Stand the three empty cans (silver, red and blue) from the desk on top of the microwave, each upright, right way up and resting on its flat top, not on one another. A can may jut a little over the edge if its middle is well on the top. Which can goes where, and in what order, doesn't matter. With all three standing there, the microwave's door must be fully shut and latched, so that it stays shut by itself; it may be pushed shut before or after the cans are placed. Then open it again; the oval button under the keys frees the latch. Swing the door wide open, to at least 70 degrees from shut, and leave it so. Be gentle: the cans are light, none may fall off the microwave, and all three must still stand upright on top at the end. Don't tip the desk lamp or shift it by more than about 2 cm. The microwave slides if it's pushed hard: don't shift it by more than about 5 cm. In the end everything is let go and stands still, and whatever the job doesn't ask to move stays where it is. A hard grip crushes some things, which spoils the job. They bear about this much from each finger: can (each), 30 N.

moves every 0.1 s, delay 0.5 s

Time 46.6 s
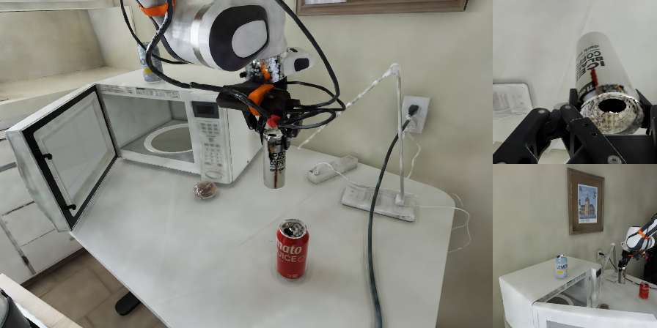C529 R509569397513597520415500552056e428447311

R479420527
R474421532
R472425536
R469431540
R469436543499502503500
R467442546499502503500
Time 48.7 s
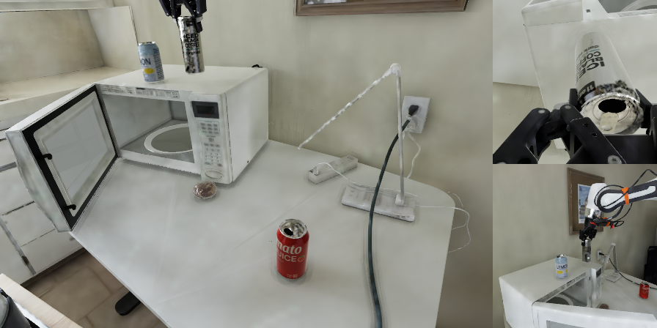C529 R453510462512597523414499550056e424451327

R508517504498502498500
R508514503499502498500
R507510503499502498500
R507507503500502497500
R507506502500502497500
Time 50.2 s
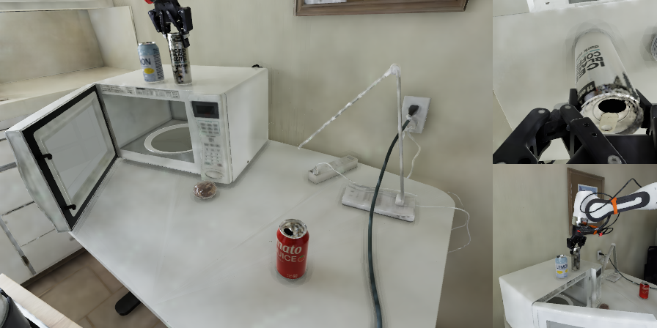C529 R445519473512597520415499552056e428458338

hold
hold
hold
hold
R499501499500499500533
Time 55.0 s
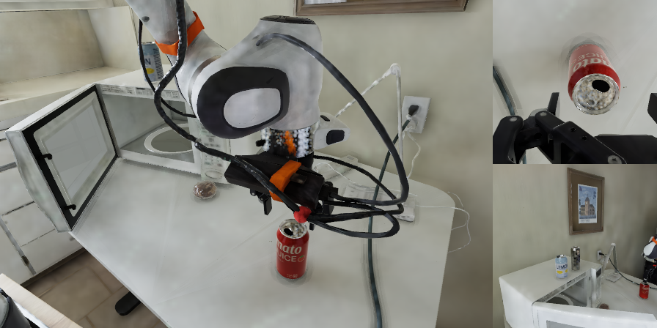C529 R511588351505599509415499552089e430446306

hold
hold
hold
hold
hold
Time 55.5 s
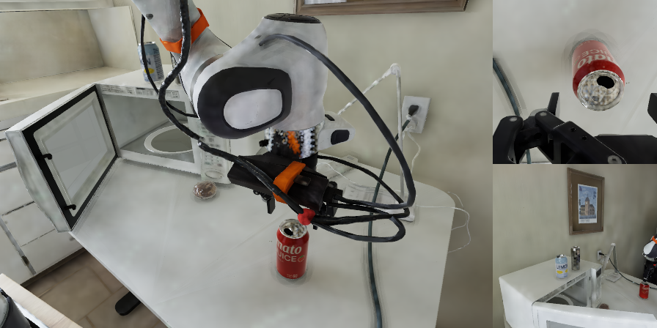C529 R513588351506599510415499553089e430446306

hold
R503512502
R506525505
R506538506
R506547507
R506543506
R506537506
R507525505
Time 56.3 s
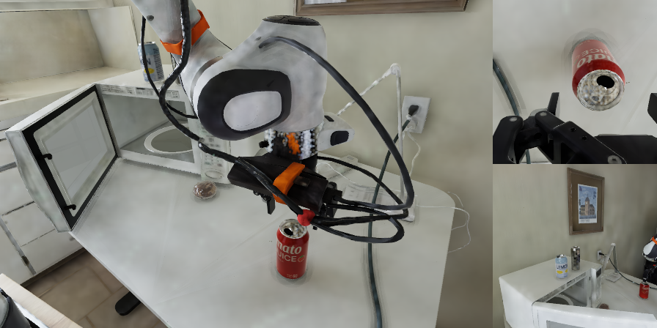C529 R513589351506599511415499553089e432447307

R506516505
R505507504500500500476
R504502503500500500476
R503500502500500500479
R502499502500500500489
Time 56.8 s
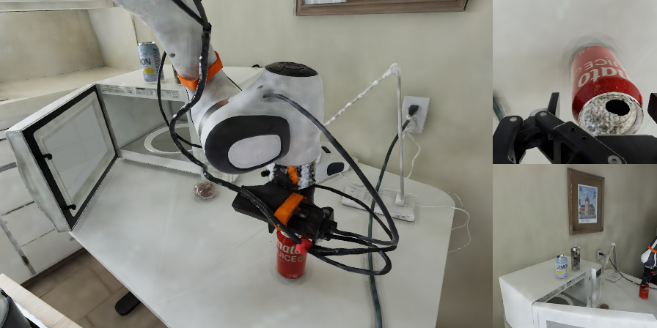C529 R513604352506599510415499553089e442452312

R502500501
R501500501
hold
hold
hold
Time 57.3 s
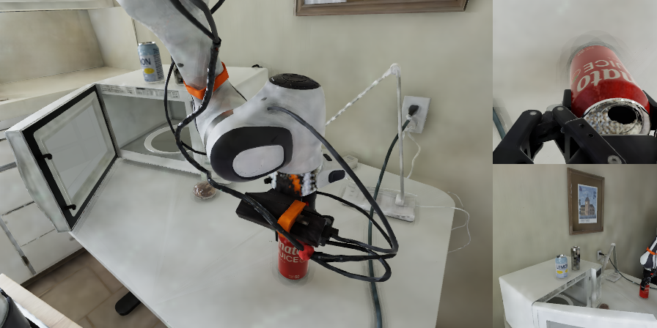C529 R514606353506599510415499553065e445454313

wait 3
R499494500
R499488501
R497470505499499500500
R495452509499498500500
R491436518499496500500
R488427524499494499500
R486437522499495499500
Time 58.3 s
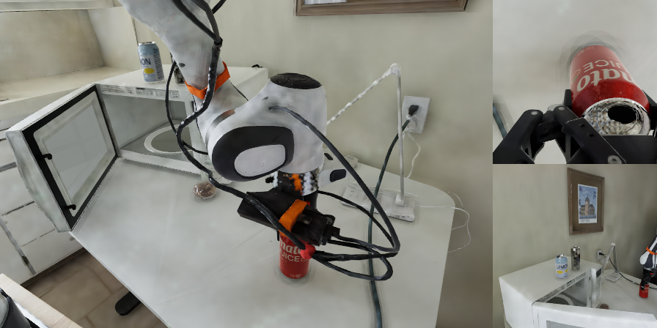C529 R515606354506599511415499553065e444453313

R486450517499496499500
R489470507
R492485501
R495494497
R495498496
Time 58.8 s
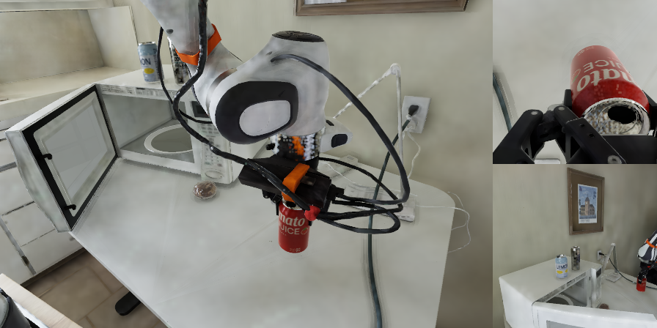C529 R514588362505599512412498548065e435449310

R496498496
R496498496
R496498496
R496497497
R497497498
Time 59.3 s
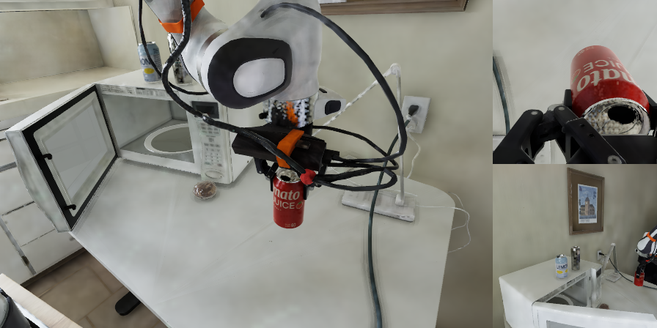C529 R512581365505599513411498546065e429446308

R497498498
R498499499
hold
hold
hold
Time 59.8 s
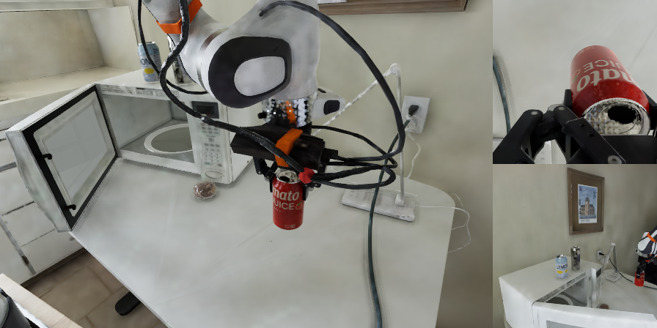C529 R512581364505599511411499546065e428446308

hold
hold
R500493506
R498485512
R493467527500497500500
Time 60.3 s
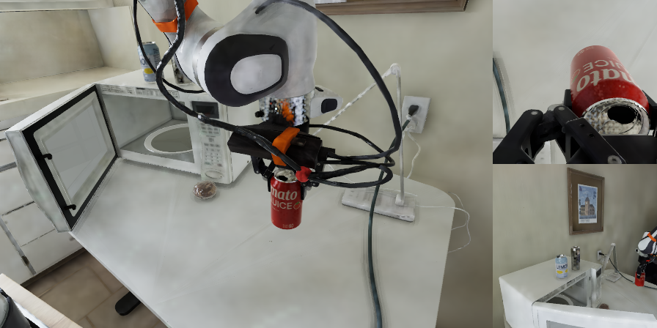C529 R511580364505599511411499546065e426445307

R490451539500495500500
R486438552500491500500
R484431558500489500500
R482432561500486500500
R482435563500485500500
R482440565500483500500
R482443567500482501500
R481446569499481501500
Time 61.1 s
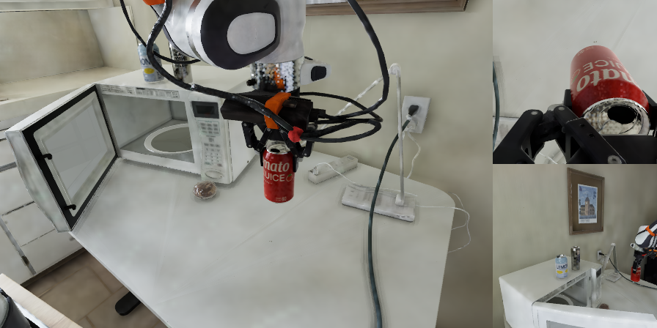C529 R506564377504599511408500540065e421444306

R482448572499479501500
R482453576500479501500
R482457579500478502500
R480466583500479502500
R478472587499479503500
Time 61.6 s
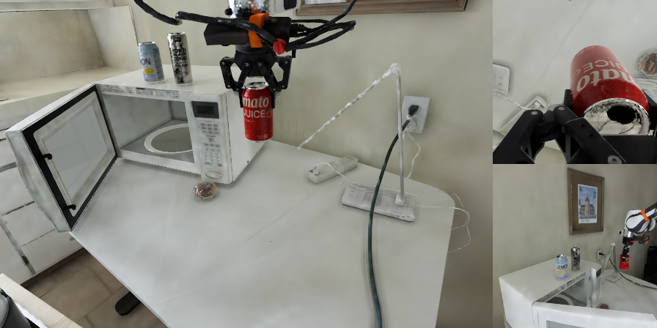C529 R497539399503599512402501521065e416443306

R474483591499480503500
R472491594500481503500
R472503590500485503500
R474511585500488503500
R481519568500493503500
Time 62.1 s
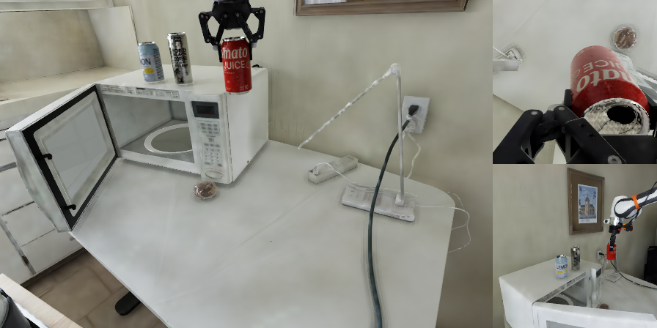C529 R485521424502599512400502498065e420446315

R488523553500496503500
R497524535500498503500
R502522522501499503500
R504518514501500503500
R504515511
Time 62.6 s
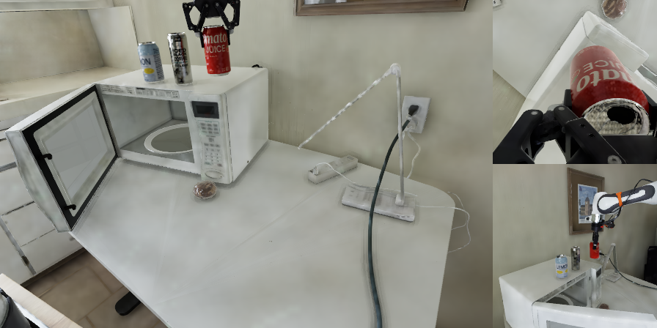C529 R472519452500599511402502480065e428453330

R504511511
R504508511
R504507510
R503506510
R503506510
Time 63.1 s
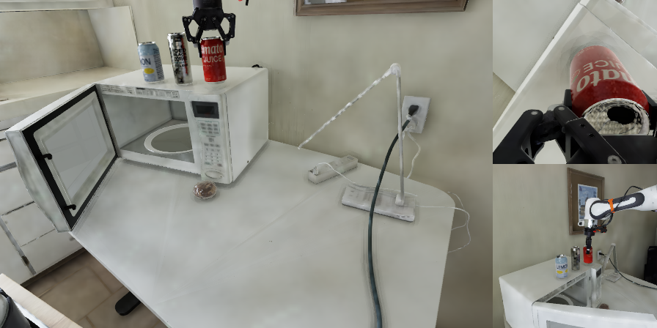C529 R470526458498600509402500479065e431458337

R503506510
R503506509
R502504507
R501501505
R500499503
hold
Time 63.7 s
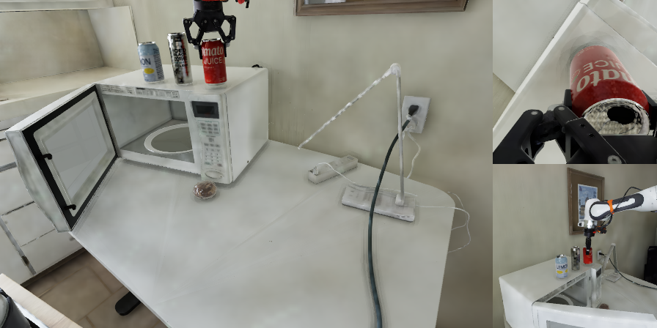C529 R470527459498599510402500479065e432459338

hold
R499499499
R499499498
R499500498
R499500498
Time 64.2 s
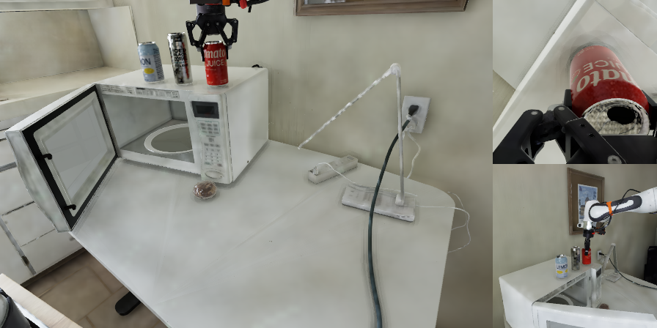C529 R471529461497599511402500479065e433460339

R499500498
R499500498
R499500498
R499500498
R499500498
R499500498
R499500498
R499500498
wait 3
R500499499500500500524
R500499499500500500524
R500499498500500500521
R500498498500500500512
R502489493
R503480487
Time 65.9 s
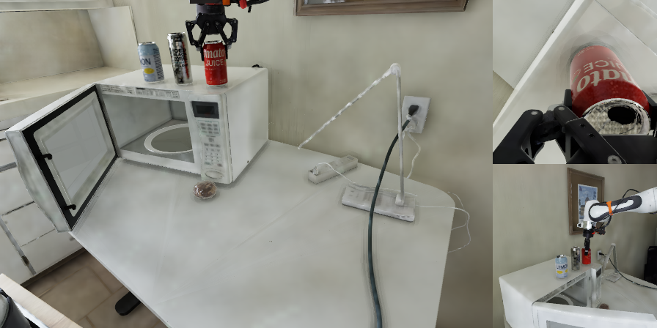C529 R471529461497599511402499478067e433460339

R505464478
R506453471
R492454466
R478460463
R453478462501499499460
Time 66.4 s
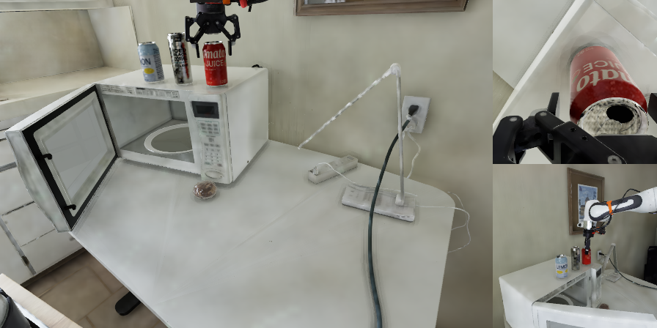C529 R471527460496599511402499478089e432459337

R433494459501499499460
R421508458501499499460
R418517458501500498460
R419522459502501497460
R419524460503501497460
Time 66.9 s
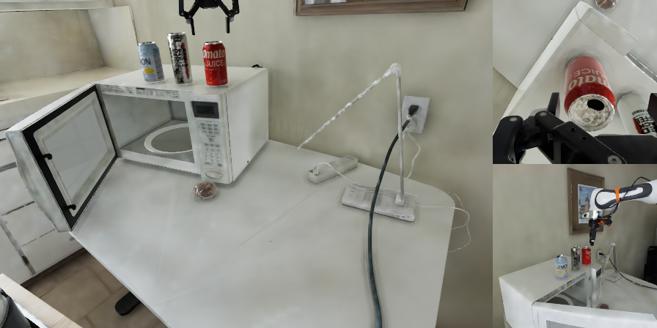C529 R468510449495599512402498478085e426452328

R420524462504502497460
R421524463504502497461
R422523464504502497471
R423523465505502497480
R423522466505501498489
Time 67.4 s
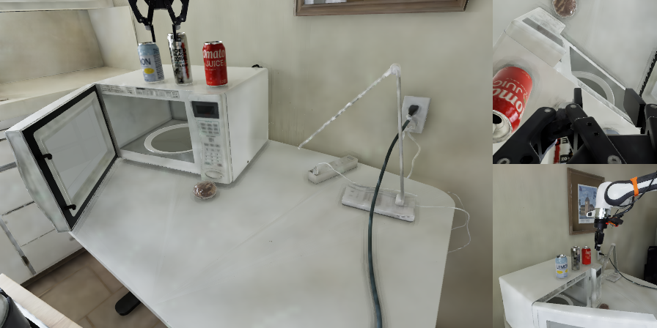C529 R436514436493599511404496473038e411444312

R423521467505501498500
R423520468505501498500
R423519469505501498500
R422519470505501498500
R422519471505501499500
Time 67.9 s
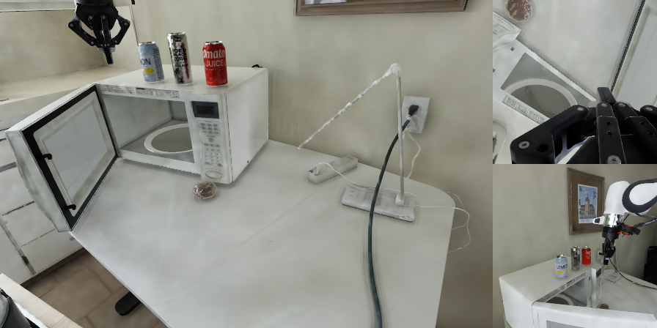C529 R405523423493599513404497471000e397443296

R424521473505501499500
R427523474505501499500
R439527479505502500500
R448530484505502500500
R462536490504502500500
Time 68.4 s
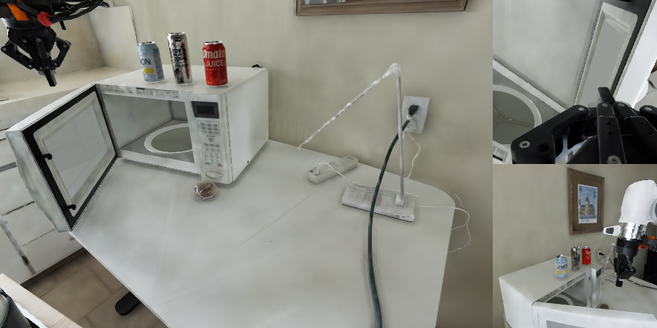C529 R375531410493599514405498469000e389445283

R471541494503501500500
R479535499
R484527502
R488515505502501502500
R489506507502501502500
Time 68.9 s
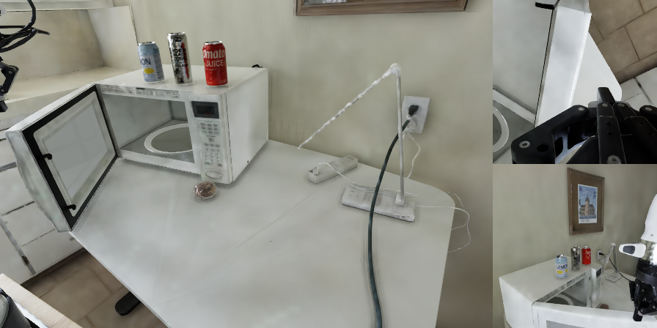C529 R353542400494598517405500469000e387446277

R489501507
R489498506
R489498506
R490498506
R491498505
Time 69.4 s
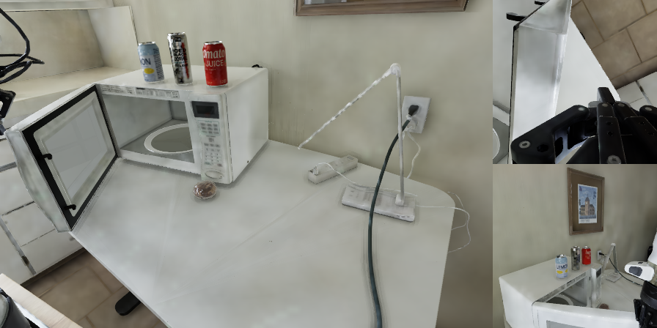C529 R350553398495598518405500469000e386446280

R493498504
R495498503
R497498502
hold
hold
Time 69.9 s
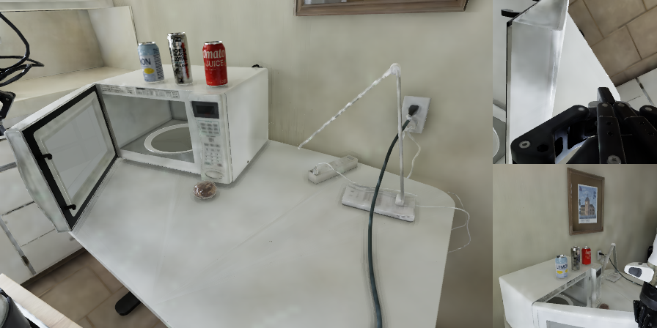C529 R349553399494598519405500470000e387446281

hold
hold
hold
hold
hold
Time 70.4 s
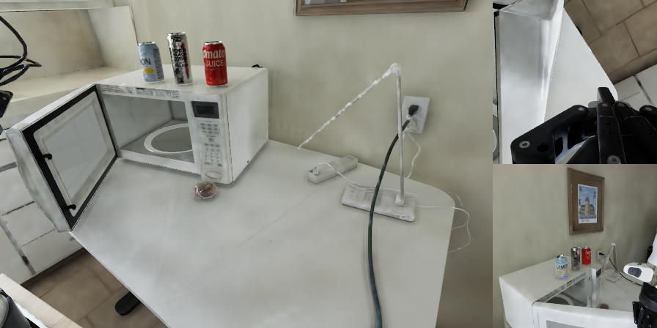C529 R347552400493598520405499470000e387445282

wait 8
R511501500
R522502501
R532504502
R538504501
R547503501500501499500
R554502501501503499500
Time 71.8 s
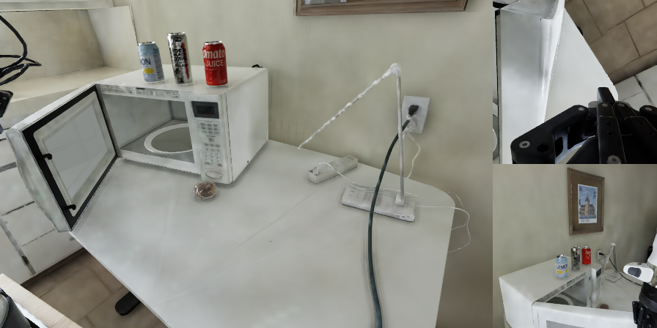C529 R348552400493598520405500470000e387445282

R562501502501506499500
R568500504501508499500
R572500509501510499500
R573500513501512499500
R573500518501512498500
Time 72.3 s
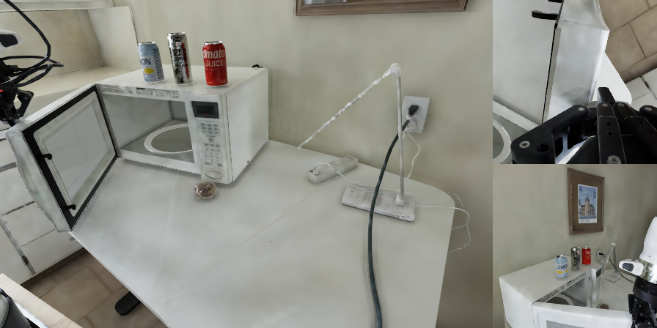C529 R361553402494598518404499474000e389445282

R571501522501512498500
R567502528501512499500
R563502534501513500500
R560502542501513500500
R558502547501514501500
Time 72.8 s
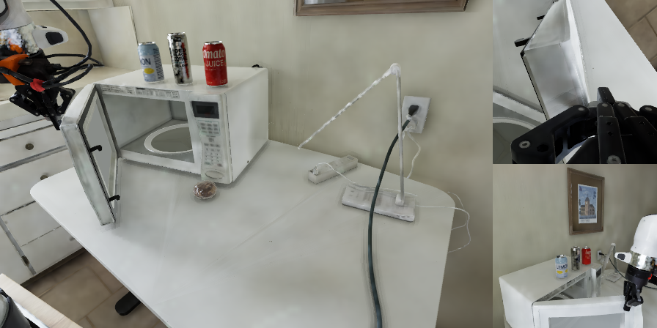C529 R386553406496598519401498489000e390444283

R554503552501514501500
R552503556501514502500
R548503558501514502500
R544503560501513503500
R536503556501513503500
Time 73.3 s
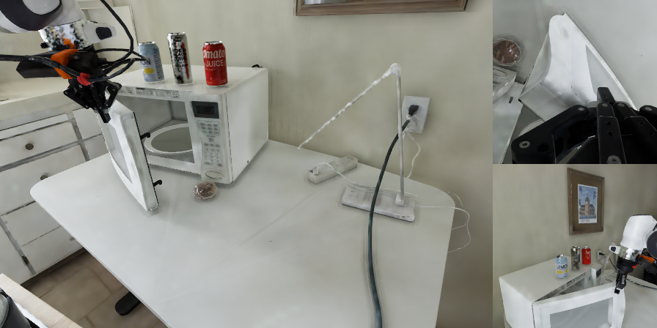C529 R410553415502598520400501506000e394443293

R529503550501512503500
R520503540500509503500
R513501531500506502500
R508500525500503502500
R507498522
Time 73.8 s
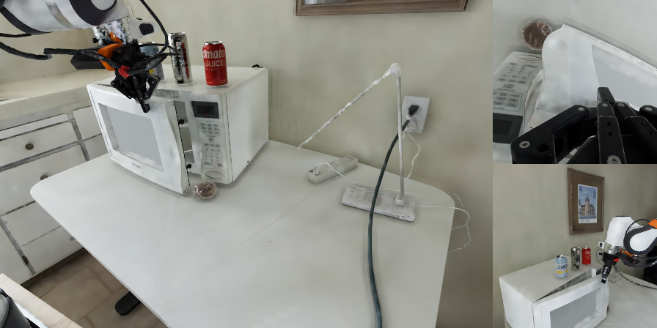C529 R429553431507598520403502523000e405443309

R507497524
R508497526
R509497529
R510497530
R510497532503499501500
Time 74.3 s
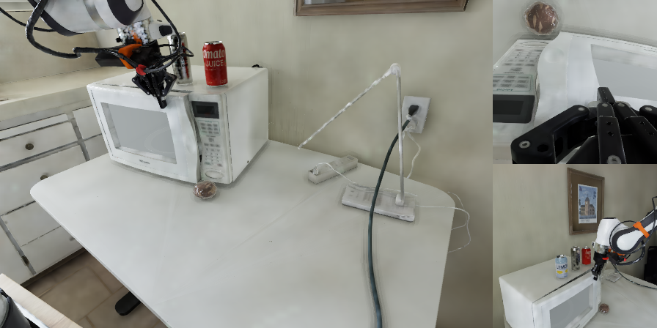C529 R434554440507598518405501531000e414446318

R510497532503499502500
R509497531503500502500
R510495535504500501500
R510495535505500501500
R510495535506499501500
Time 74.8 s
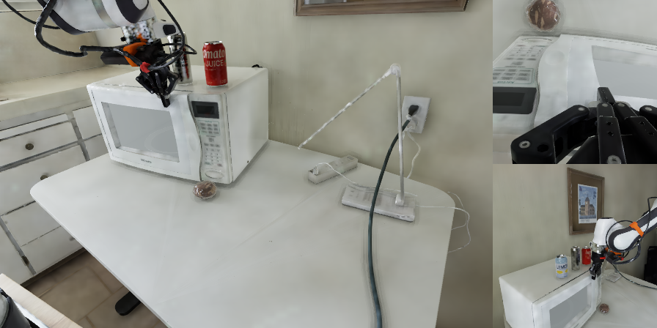C529 R436554444508598517405502531000e416447321

R506495526507499501500
R502495517508499501500
R495495502508499501500
R489495488508499501500
R487499480509502504500
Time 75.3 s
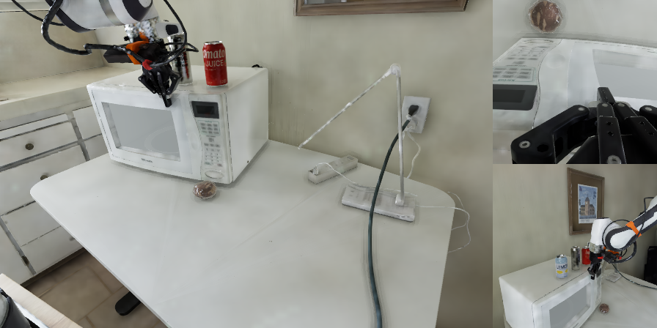C529 R436555444507599513405503532000e418448323

R487502472508504506500
R495514465510511511500
R504524460512516516500
R514530461514520519500
R521532463514522519500
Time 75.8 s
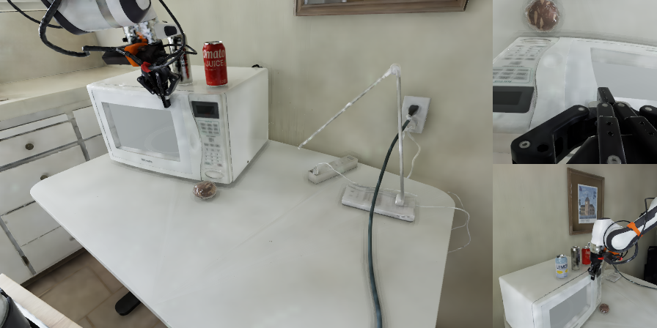C529 R434555443506598517405500533000e417447321

R523530469514523518500
R522527474513523517500
R522525480513522517500
R522525484513522517500
R524528489513523518500
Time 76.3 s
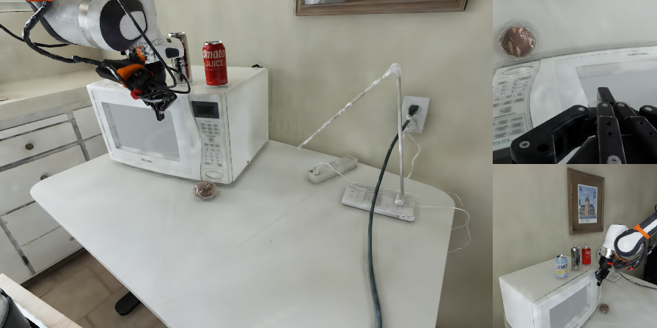C529 R433564433489595530417475549000e413445316

R527532491513524519500
R530535493513524520500
R530536496514525521500
R533536500515526522500
R535536504516526522500
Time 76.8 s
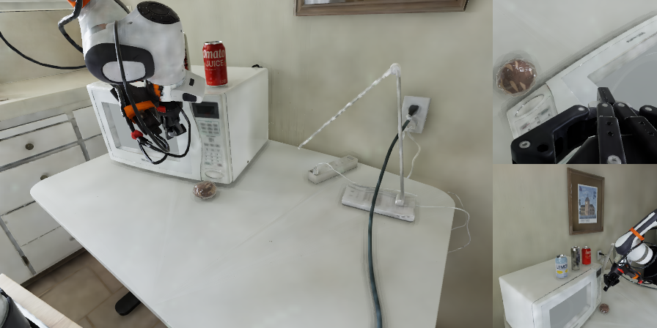C529 R439574425476584549445447564000e416445316

R539539506515527522500
R542541507515527522500
R540541508513524519500
R538539508511521516500
R532537510508516511500
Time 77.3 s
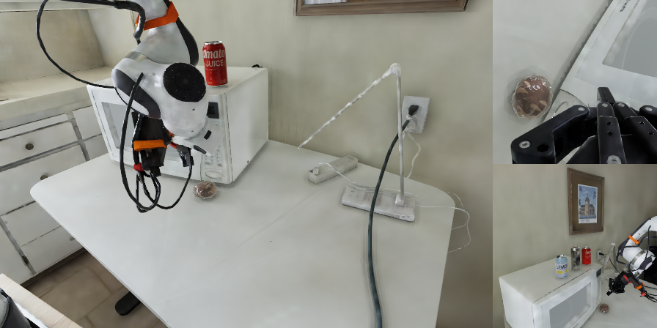C529 R447586422474567569485426566000e427450322

R526535512505511506500
R518528515503507502500
R512522517502505500500
R507517517502504499500
R504514517502503499500
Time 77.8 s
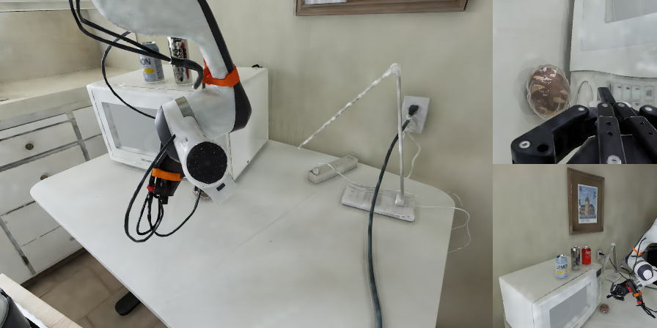C529 R459599423480550584522418553000e444460329

R502513517
R501513517
R502510512
R502507508
R503505504500503498500
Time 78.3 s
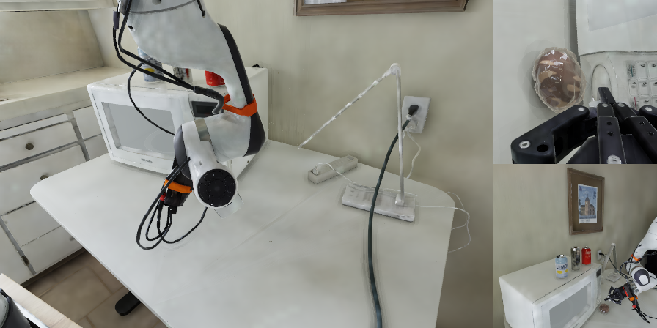C529 R462607427482547586526418551000e451468334

R503503503500503498500
R503502502500503498500
R503502502
R502502501
R501503500
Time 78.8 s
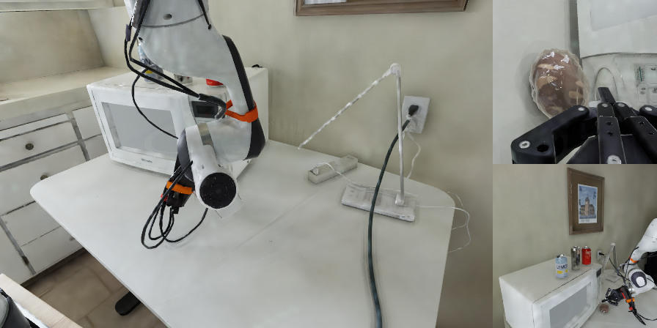C529 R462610431481546587527417550000e453471336

R501502500
hold
hold
hold
hold
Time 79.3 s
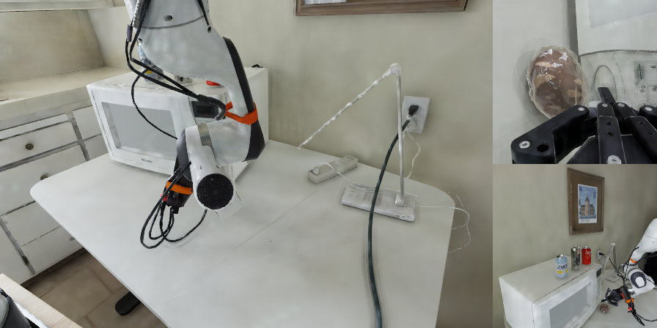C529 R462610431484546587526417549000e453471336

hold
hold
R500501504
R501502509
R502502512
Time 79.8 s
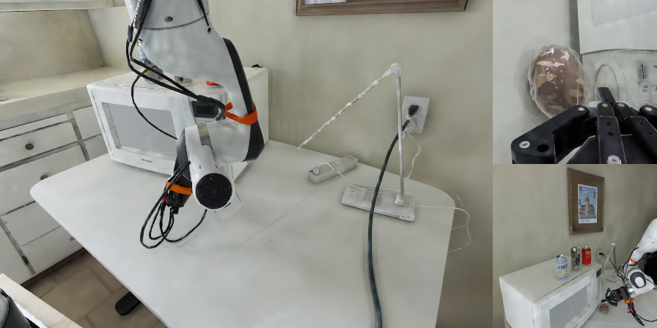C529 R463611432485547587526417549000e453472337

R504503514
R504503513
R504504512
R503504511
R503503512
R503503513
R503503514
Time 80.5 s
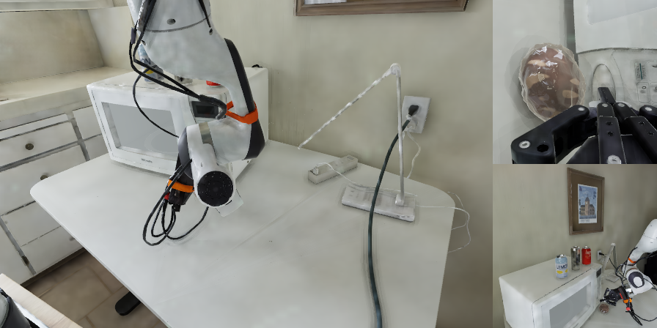C529 R464611435485546587526417549000e454473337

R503503514
R503503515
R502502513
R502501512
R497498503
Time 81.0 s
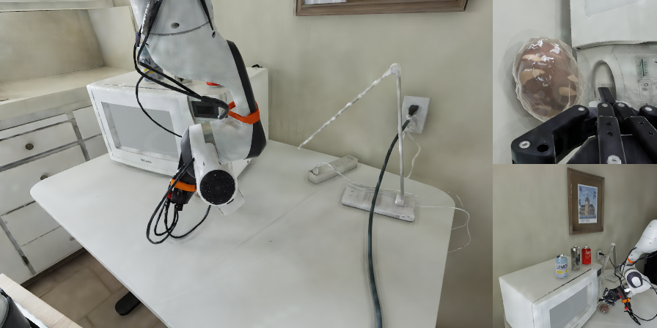C529 R465612436485547587526417549000e455474338

R493496494
R494488482
R495480470
R499471465
R503464462
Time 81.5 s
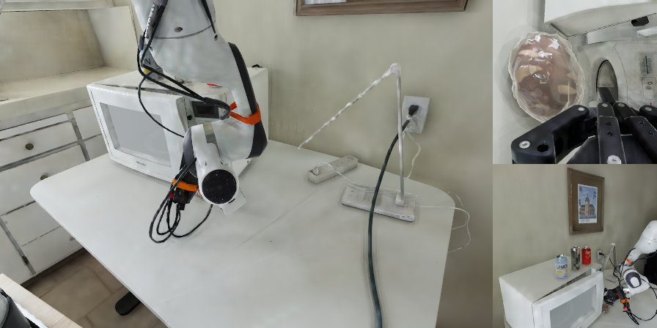C529 R465613437485547587525417549000e455475339

R501453464500496498500
R497444467499492495500
R491429475495486488500
R487418480492481482500
R483414486489478477500
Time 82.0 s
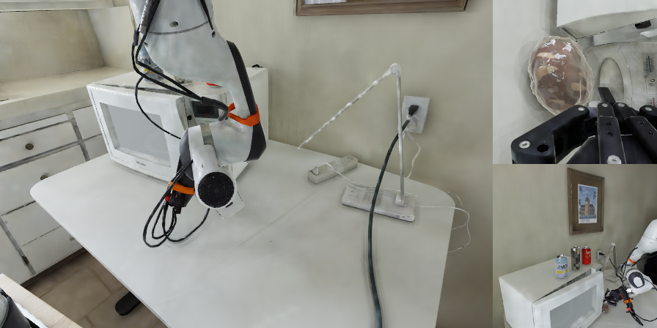C529 R465611430486548587526418550000e453471335

R480415490487477475500
R478421492486477474500
R478428492486477474500
R480435492486478473500
R483441492486479473500
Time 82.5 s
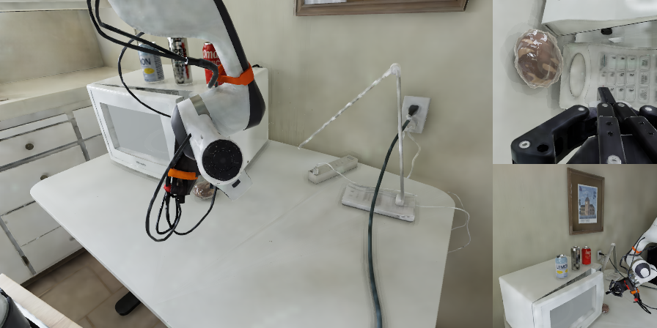C529 R467591424481555581504418557000e440457325

R484446493486480472500
R485449495486481472500
R485450499486481471500
R485451502486482471500
R483454513486482471500
